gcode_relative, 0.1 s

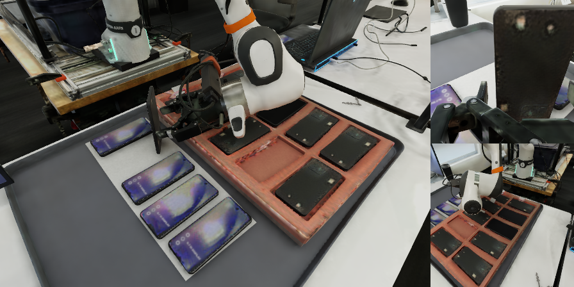R 447 -221 86, -66 -68 -31, -72 69 0, 88. Camera 858 -480 466, -47 54 -69, 74 67 2

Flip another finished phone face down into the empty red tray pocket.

G91 G1 X-0.2 Y0.4 Z0.8 A-0.1 B0.2 C0.2 S87.6
